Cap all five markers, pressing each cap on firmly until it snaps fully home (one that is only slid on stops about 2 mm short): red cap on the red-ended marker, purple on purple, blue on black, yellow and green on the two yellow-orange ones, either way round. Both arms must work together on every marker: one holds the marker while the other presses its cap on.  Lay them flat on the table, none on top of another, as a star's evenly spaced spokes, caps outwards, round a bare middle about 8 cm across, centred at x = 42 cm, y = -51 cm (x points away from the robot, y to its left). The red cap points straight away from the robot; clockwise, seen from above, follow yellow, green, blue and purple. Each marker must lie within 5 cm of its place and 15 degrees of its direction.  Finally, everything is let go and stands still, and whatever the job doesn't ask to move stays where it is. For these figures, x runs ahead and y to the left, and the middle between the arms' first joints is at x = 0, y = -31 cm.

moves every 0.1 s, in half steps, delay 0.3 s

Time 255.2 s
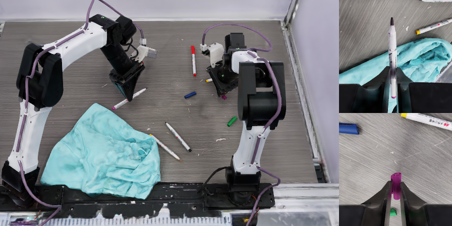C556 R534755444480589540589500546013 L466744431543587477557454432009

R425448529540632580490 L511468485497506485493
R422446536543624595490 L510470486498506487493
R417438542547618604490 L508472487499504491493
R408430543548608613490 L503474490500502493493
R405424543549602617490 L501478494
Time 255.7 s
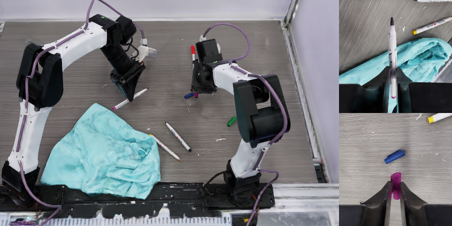C556 R515750443487578561595528485013 L467743430545585475554451432009

R409420538544584604490 L502486499
R416420530540568587490
R444430525531550561490 L498506501
R471446518522538538490 L498508501
R500458517518528522490 L498508501
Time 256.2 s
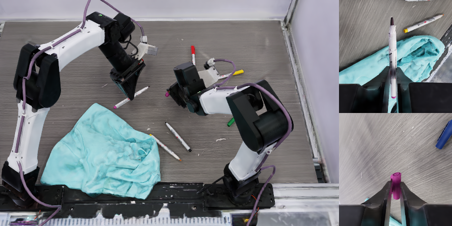C556 R494747442483559579550574456013 L468739429549584475551449431009

R516466518515522511490 L498508501
R517470517513518508490 L498508501
R515474514511514505490 L498508501
R514478512510512503490 L498508501
R514478512511510502490 L498508501
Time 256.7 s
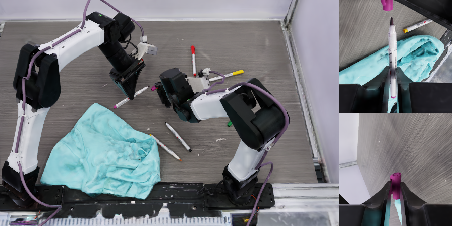C556 R488743443484552584533583455013 L468739429549584475551449431009

R513478511511508502490 L498508501
R507482507508506501490 L498508501
R504486502506504501490 L498506501
R501488502 L500506503
R500490500 L500506503
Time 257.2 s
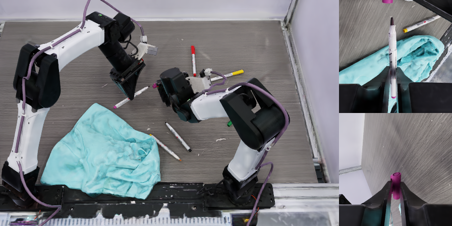C556 R490742444488549586531584456013 L468739428549584475551449431009

R499496498 L500504503
L500504503
R499504498 L501504502
R499504498 L501504502
R499504498 L501504502
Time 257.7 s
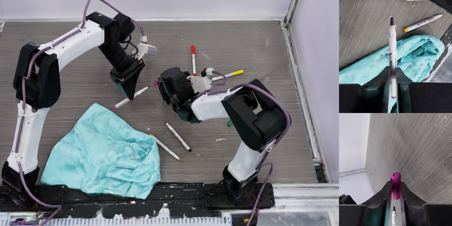C556 R490740445489547588530586458013 L468739428548584475551449431009

L501504502
hold
hold
hold
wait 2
R496502498 L501500502
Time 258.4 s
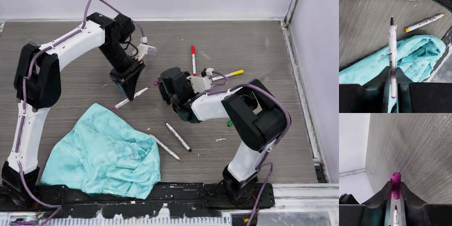C556 R490740445489547588530586458013 L468740429548584474552449431009

R495502496498496501490 L503502500
R492502496
R491502494
R491502494
R492502496
R496502498
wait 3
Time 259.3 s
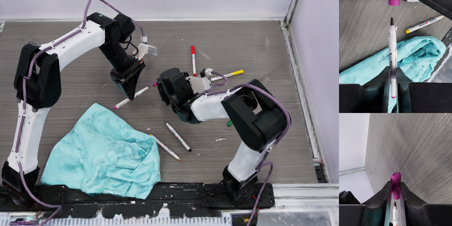C556 R489740444488547587530586458013 L468740429548584475552450431009

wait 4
R496502498 L500498497
R494500495499498498490 L502498496
R490500493499496498490 L502498496
R486500490499494498490 L502496499
R483500490499494498490 L501496502
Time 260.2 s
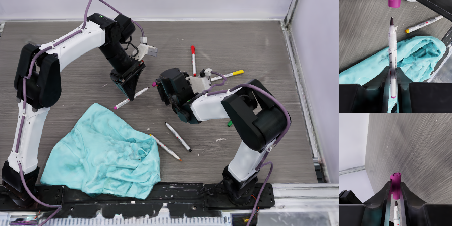C556 R489740444487547587530586458013 L468741428548584474552449431009

R481500487502494499490 L500494503
R486500490 L500494503
R492498496 L500494503
R497496500 L500496503
R502496503 L500496503
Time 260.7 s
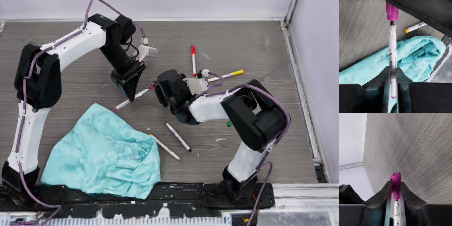C556 R486741442484548586532585458013 L468741428548584474552449431009

R501496502 L500496503
R502496503 L500496503
R501496502 L500496503
R502496503 L501496502
R502498503 L501496502
R502498503 L501496502
L500496503
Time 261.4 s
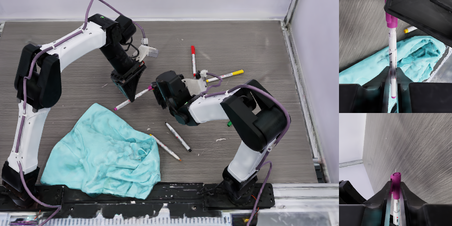C556 R485741441483548586532585459013 L468741428548584474552449431009

L500496500
hold
R491498494
R481498487500504500490
R469498478
R464498474
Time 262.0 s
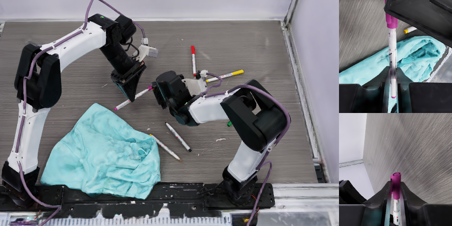C556 R485740441483548586532585459013 L468741428548584474552449431009

R443498465495492506490 L524490527514502488492
R419496452491476511490 L548482554527502476492
R398492440487460516490 L573470578541504464492
R374488423482444523490 L596456604553506450492
R378488425482444523490 L594458605553504450492
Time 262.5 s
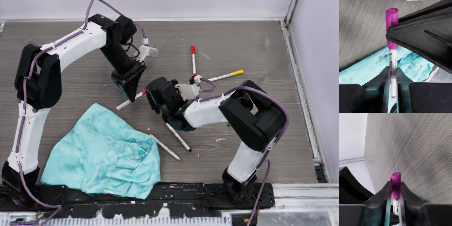C556 R480740437484546588531586460013 L468741427548584473552449431009

R382488427482444523490 L593458603554504452492
R382488427482446523490 L591458604554504452492
R382488427482446523490 L591458604554504452492
R433492464488470511490 L551476562530502474492
R486498500494494502490 L508496519508500494492
R509498516494498499490 L501496512504500499492
R532498531496502498490 L493498505501500502492
R527498527 L498498504
R522498521 L496498501
R516498513 L494496495
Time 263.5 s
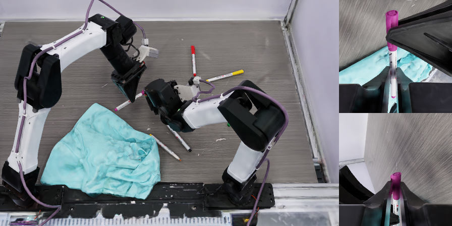C556 R480740437484546587531586460013 L469741428548584474552449431009

R514500510 L494496492
R514500510 L494496492
R514500510 L494496492
R513500508 L493498493
R513500508 L493498490
R511500505 L492498489495504503492
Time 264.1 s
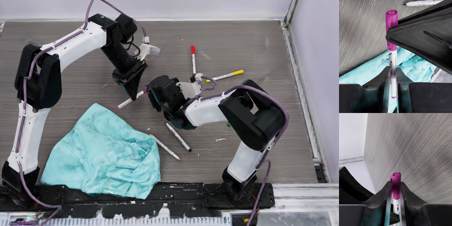C556 R481740439482546587532586461013 L470741429549584476551450430009

R511502505 L492500489495504503492
R510504503 L491502487495502503492
R508506501 L491504487493502505492
R507506500 L490504485493502505492
R506506501 L491504487493502505492
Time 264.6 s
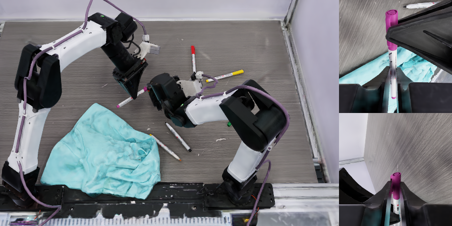C556 R482739439483547587532586460013 L470740430550584478551451430009

R506506501 L491504487493502505492
R507506503 L491504487493502505492
R507506503 L491504487493502505492
R507506503 L492504489493502505492
R507504503 L492504489494502502492
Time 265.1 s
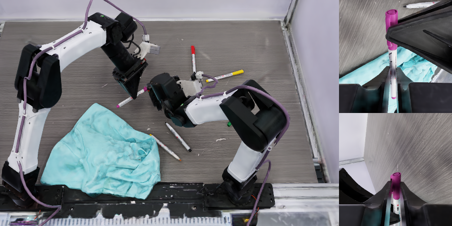C556 R482739439482547586532586460013 L470740430549584477551451429009

R499504496 L492504489492500503524
R489504488 L494504487492500503524
R490504490 L491496491492500503522
R474494487502494503490 L507492520504498495500
R468478483503490508490 L513484540513498491500
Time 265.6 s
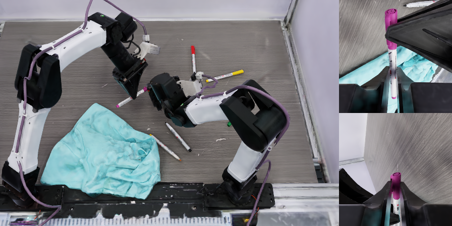C556 R484741439487549586532584457013 L467740426545584472552449431031

R469466478503486510490 L514478551516496488500
R469458488499468488490 L496478547514476502500
R470450502496450466490 L479480539508458519500
R463462524488424438490 L466496524508428539500
R453478534481404418490 L462502512512408551500
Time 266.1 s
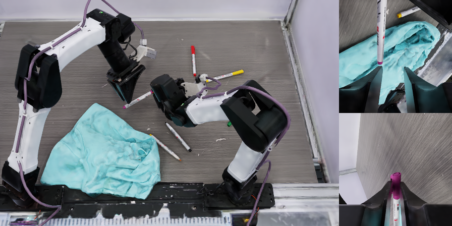C556 R488741439493551586535582454013 L464735424543585468553448433032

R445506529475384407490 L461510503518390553500
R442534522471372400490 L471512508530380552500
R444546518470362406490 L480522514542374546500
R443542521473356414490 L488530518552370542500
R443536526477350426490 L488536518559370531500
